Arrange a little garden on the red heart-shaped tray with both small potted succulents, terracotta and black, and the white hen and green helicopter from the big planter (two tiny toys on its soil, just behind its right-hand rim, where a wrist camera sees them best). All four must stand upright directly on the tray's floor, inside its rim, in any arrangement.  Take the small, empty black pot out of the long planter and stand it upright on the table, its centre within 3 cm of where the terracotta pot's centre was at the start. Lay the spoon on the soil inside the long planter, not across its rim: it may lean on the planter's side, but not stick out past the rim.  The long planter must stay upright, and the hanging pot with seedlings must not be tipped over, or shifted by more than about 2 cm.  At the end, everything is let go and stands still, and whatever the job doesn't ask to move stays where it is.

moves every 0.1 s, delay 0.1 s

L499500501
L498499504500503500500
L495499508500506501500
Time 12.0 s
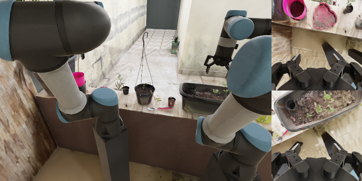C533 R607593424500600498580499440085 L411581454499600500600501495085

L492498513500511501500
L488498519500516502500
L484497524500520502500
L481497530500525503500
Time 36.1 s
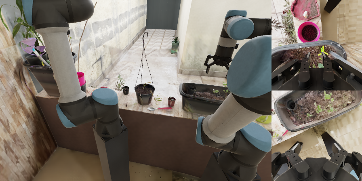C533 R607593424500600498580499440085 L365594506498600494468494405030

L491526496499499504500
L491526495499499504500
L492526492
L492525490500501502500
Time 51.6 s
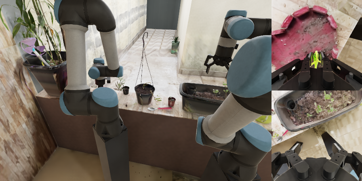C533 R607593424500600498580499440085 L430674491494599492516493402034

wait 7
L501489500
L501479501
L508463497502504502500
L514450492504509504500
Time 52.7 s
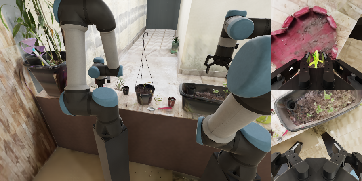C533 R607593424500600498580499440085 L430672491494599491516492402034

L526441481506513505540
L535435471507515506540
L543434462507516506540
L549435456507516506540
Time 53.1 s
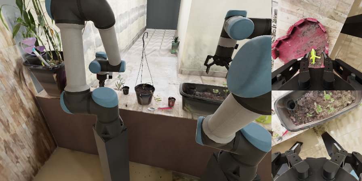C533 R607593424500600498580499440085 L436657486489599497505497400047

L538451464505512504528
L540453462505511504513
L542453461505511504500
L548448457506511504500
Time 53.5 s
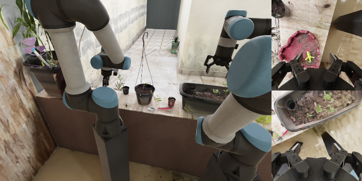C533 R607593424500600498580499440085 L447644477485599503494502400075

L553444454506512504500
L541457463505509503500
L542456462505510502500
L543455462505510502500
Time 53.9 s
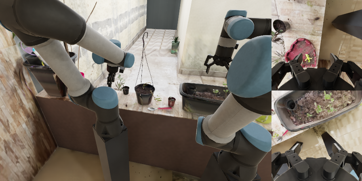C533 R607593424500600498580499440085 L459632468483598508485506401075

L549450459506511502500
L554445457507512502500
L558441457508513502500
L544454467506510502500
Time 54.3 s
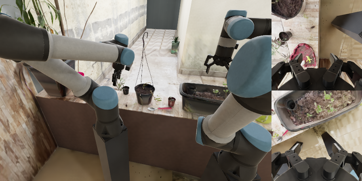C533 R607593424500600498580499440085 L471620458482597514476510403075

L545453468507511501500
L531467477505508501500
L522477484504505500500
L512486491502503500500
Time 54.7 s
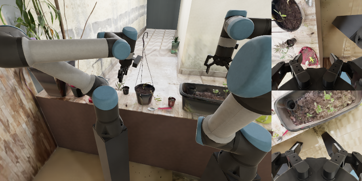C533 R607593424500600498580499440085 L481610451482596520468514406075

L506492496
L503496498
L502497499
hold
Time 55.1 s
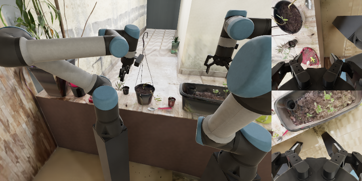C533 R607593424500600498580499440085 L482608450482596521467514407075

hold
hold
hold
hold
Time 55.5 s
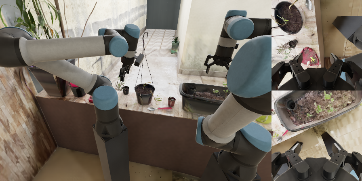C533 R607593424500600498580499440085 L482608450482596521467515407075

hold
L502501501
L511501502499501499500
L524501503497502498500
L540502505494504497500
L558505507491506496500
L574509511489508495500
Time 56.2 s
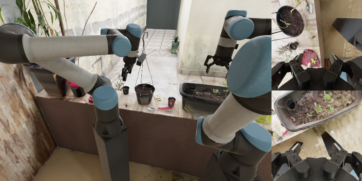C533 R607593424500600498580499440085 L489608451485597519465513407075

L589516515488509494500
L600525520487511493500
L609536524486512491500
L613547528486513490500
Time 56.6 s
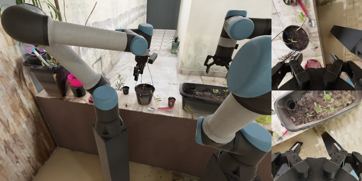C533 R607593424500600498580499440085 L510612455491599510458505409075

L613559532486514488500
L586549525489510491500
L582557527490511490500
L577564527490511490500
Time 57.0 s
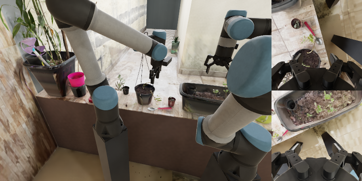C533 R607593424500600498580499440085 L535623461500600500450500414075

L577573529490511489500
L573580529491512488500
L565581526492511489500
L553576523493510489500
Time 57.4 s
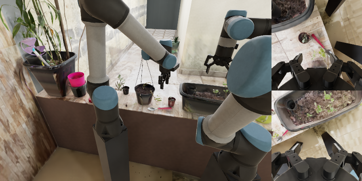C533 R607593424500600498580499440085 L553640468509599492442499419075

L541565518495508491500
L528549513496506493500
L517533508497504496500
L509520504498502498500
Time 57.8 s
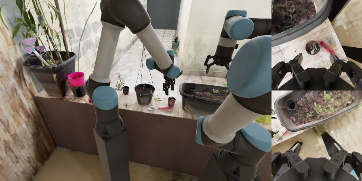C533 R607593424500600498580499440085 L563654472515598487436500423075

L504512502
L502507500
L501504500
L500503500
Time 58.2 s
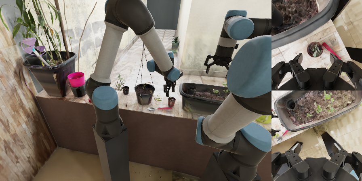C533 R607593424500600498580499440085 L564657473516598486436500423075

L500502500
hold
hold
hold
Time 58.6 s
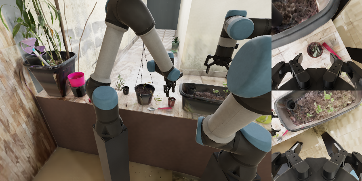C533 R607593424500600498580499440085 L564657473516598486436499423075

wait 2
L502505499500502499500
L505509499499503498500
L507513498498504497500
L507514498498504497500
L506515498498503497500
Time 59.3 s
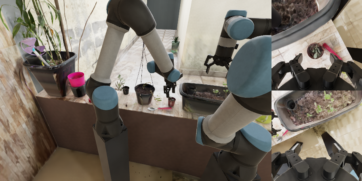C533 R607593424500600498580499440085 L565659473517597485434500425075

L505515498498502498500
L504514498
L504513498
L503512498
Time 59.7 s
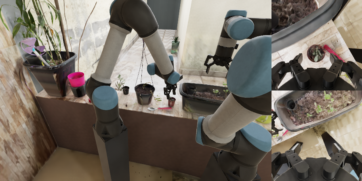C533 R607593424500600498580499440085 L566663472519597483433500426075

L503511498
L503509498
L502508498
L502508497
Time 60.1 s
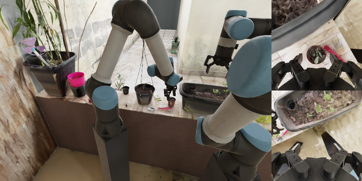C533 R607593424500600498580499440085 L567665472519597483433500426075

L502507497
L502507497
L502507497
L501506497
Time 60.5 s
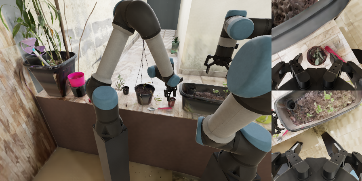C533 R607593424500600498580499440085 L567667472519597483433500426075

L501506498
L501505498
L500505498
L501505498
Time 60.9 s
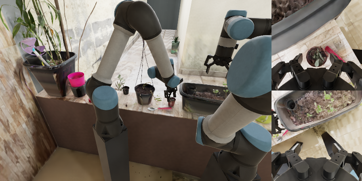C533 R607593424500600498580499440085 L568668472519597483433500426075

L501505498
L501505497
L501505497
L501505497
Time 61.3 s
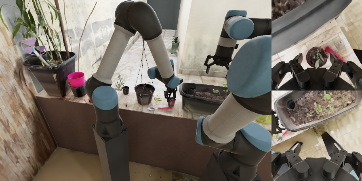C533 R607593424500600498580499440085 L568669471519597483433500426075

L501505497
L500505498
L500504498
L500503498
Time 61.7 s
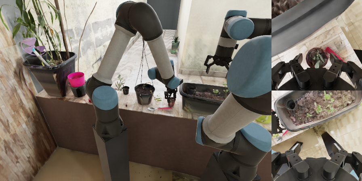C533 R607593424500600498580499440085 L568670471519597483433500426075

L500502498
L500501498
L500501498
hold
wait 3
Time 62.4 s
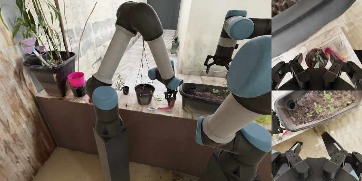C533 R607593424500600498580499440085 L568670471519597482433500426075

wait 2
L499500501500501500460
L499500501500501500460
L499500501500501500460
hold
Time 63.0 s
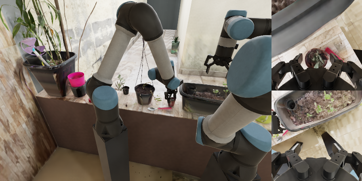C533 R607593424500600498580499440085 L568670471519597482432500426061

L500500500500500500460
L500500500500500500460
L500499500500500499460
L501499500500500499460
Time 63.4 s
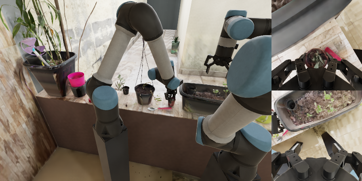C533 R607593424500600498580499440085 L568671471518597482432500427050

L501499500
hold
hold
hold
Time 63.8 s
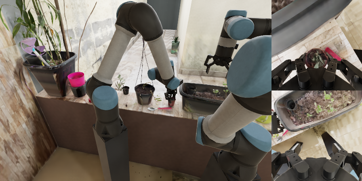C533 R607593424500600498580499440085 L568670471519597482432500427050

L499490500500498500490
L499481500
L493465495500492499490
L486453491500487497490
L474443483501482496490
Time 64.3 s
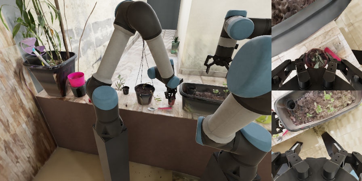C533 R607593424500600498580499440085 L567665470520596483435500424050

L464437477501479495490
L454436473501478495490
L447436472502478495490
L442438472502478496490
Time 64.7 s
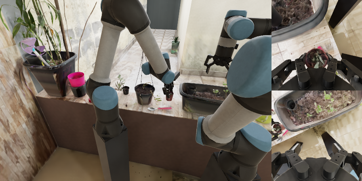C533 R607593424500600498580499440085 L558651465527596488449503414050

L438439474502479496490
L435441476501480496490
L433442479501481496490
L431443483501482496490
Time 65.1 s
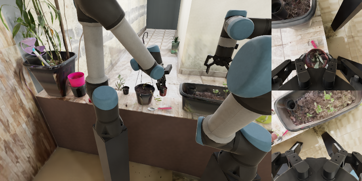C533 R607593424500600498580499440085 L543636459531595494465506407050

L430444486501482495490
L429444491500483495490
L428444494500483495490
L428444499499484495490
